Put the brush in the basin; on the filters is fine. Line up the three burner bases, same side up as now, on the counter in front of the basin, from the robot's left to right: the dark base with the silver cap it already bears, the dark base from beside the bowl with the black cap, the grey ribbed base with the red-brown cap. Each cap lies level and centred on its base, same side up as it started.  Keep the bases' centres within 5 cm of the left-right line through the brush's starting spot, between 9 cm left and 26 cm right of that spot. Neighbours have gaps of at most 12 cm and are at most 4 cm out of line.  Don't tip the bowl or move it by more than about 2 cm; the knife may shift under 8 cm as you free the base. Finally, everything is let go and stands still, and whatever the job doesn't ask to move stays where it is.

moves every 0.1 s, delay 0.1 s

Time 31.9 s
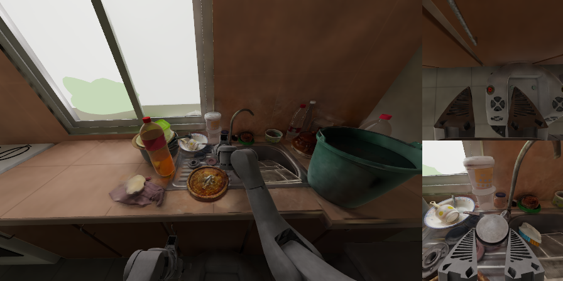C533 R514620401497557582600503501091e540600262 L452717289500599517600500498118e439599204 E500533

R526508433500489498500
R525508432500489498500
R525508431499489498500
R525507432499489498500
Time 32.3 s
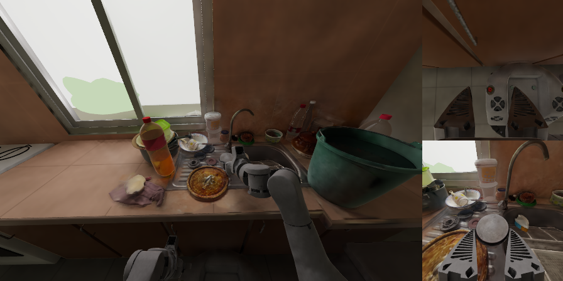C533 R523620376484556581598502517091e557608242 L452717289500599517600500498118e439599204 E500533

R523507431499489498500
R522508430499488498500
R521507430499488499500e587460427
R517510436498489498500e581445428
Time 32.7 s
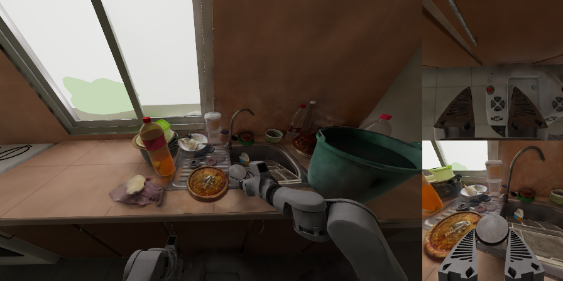C533 R534620350473555579595501532091e580603218 L452717289500599517600500498118e439599205 E500533

R513514441498489498500
R506523456498493499500
R502534468497497500500
R501532482
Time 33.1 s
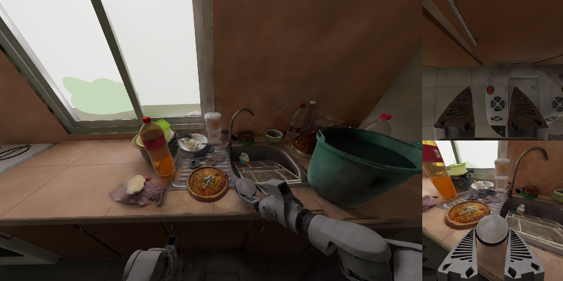C533 R539625332466556576591499542091e602583194 L452717289500599517600500498118e439599204 E500533

R500528489
R500518495
R500511497
R499505497
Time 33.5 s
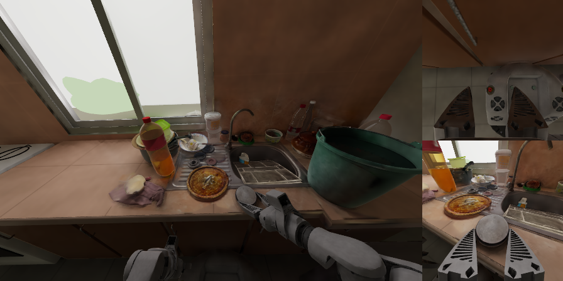C533 R540633329465557575591500542091e603578189 L452717289500599517600500498118e439599204 E500533

R498503497
R498502498
R498501498
R499501499
R499501499
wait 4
R500500499500500500516
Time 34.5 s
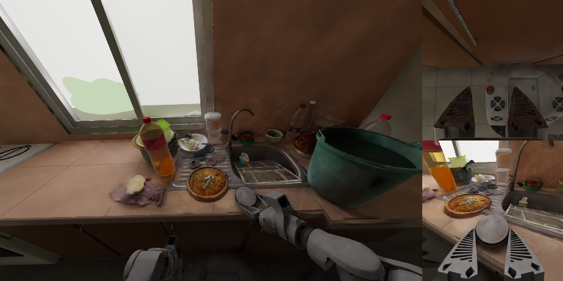C533 R539634329465557574591500542091e603578189 L452717289500599517600500498118e439599204 E500533

R500500500500500500516
R500501500500500500510
hold
hold
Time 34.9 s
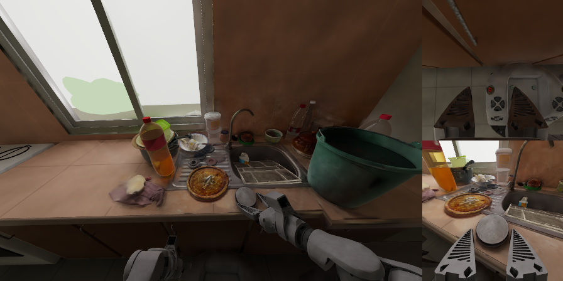C533 R539635328465557574591500542105e603577189 L452717289500599517600500498118e439599204 E500533

hold
R500491499
R501483497
R502471498
R502463500499500500500
R493473523499496500500
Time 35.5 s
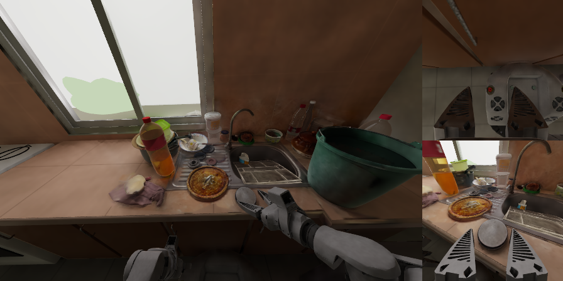C533 R539626328464557574590501543105e603579191 L452717289500599517600500498118e439599205 E500533

R486487547501493500500
R485491567503492499500
R483494572503491499500
R484493576504491499500e511510593
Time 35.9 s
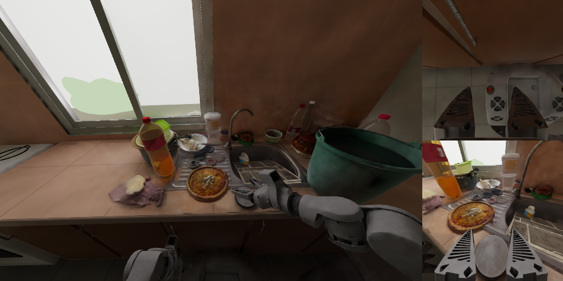C533 R532624344456558568585503552105e605593217 L452717289500599517600500498118e439599205 E500533

R483494575503492500500
R484492576503492500500
R485490577503492500500
R485489578503492500500
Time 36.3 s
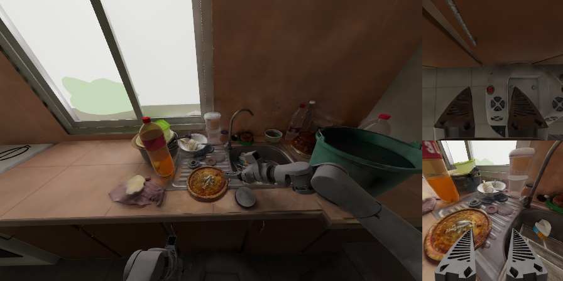C533 R523626370446558561577503564105e606594250 L452717289500599517600500498118e439599205 E500533

R484488578503493500500
R484487574504493501500
R483486569503493502500
R486488556502495501500
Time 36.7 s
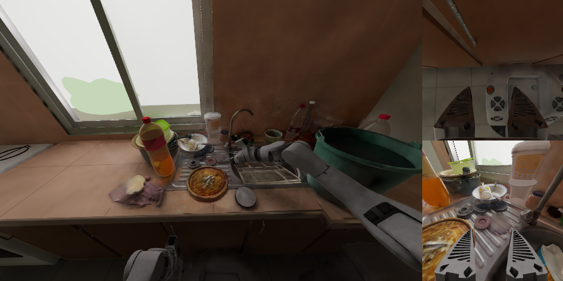C533 R517628394440558556569502572105e602590273 L452717289500599517600500498118e439599205 E500533

R488487545503496501500
R490490528502497501500
R494492518
R496495509
